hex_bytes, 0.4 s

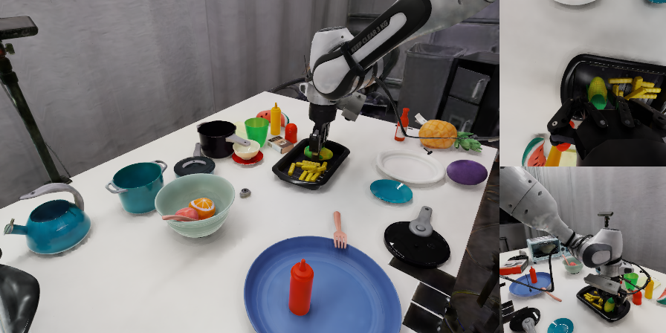R 191 469 799, 0 100 -1, -44 0 -90, 55. Camera 487, -1 53 84, 100 3 0

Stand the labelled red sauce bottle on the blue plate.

7FC8048048008008005ED
